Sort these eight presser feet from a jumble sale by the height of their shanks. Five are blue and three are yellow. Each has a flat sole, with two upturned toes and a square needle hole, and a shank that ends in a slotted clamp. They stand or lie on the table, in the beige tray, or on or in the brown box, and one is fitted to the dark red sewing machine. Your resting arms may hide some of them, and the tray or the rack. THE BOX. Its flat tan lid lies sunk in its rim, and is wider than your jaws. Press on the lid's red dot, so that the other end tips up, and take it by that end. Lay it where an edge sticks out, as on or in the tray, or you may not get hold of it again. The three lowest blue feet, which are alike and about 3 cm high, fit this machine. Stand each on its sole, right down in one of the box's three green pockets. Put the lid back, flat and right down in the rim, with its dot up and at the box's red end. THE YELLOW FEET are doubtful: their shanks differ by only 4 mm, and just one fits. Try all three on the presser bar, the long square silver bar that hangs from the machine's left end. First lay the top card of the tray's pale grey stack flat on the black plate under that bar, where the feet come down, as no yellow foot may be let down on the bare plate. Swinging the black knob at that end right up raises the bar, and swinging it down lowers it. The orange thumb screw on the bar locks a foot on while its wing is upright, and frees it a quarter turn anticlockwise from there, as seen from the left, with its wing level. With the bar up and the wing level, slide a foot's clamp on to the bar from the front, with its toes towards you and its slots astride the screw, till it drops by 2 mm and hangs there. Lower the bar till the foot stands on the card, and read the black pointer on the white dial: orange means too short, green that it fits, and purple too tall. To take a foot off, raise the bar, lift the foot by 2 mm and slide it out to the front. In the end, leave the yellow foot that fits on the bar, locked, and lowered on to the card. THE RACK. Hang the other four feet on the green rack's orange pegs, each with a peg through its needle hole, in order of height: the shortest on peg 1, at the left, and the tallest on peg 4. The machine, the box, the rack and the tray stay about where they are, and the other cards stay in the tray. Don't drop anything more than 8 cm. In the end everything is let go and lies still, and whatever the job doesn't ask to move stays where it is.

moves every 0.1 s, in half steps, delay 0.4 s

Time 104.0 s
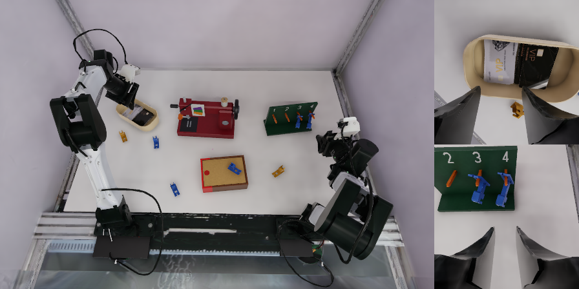C562 R597694361491525596599499510024 L406703407514593533588503452053

L499500504499504492500
L499502506499504492500
L497502504499504492500
L500502502499502494500
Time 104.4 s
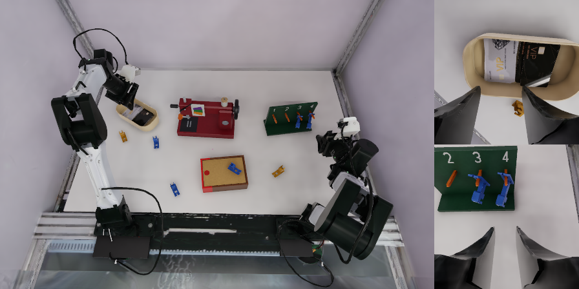C562 R597694361491525596599499510024 L406704406515594531587503451053

hold
hold
hold
hold
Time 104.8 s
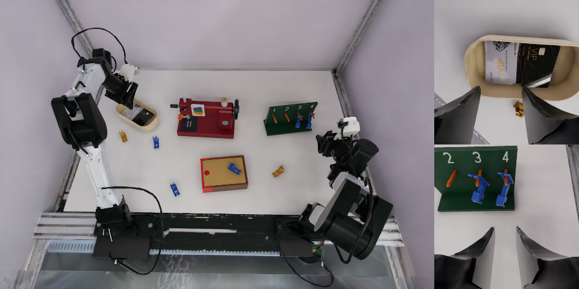C562 R597694361491525596599499510024 L405704407518593531587500450053

hold
hold
L500514502
L498530502
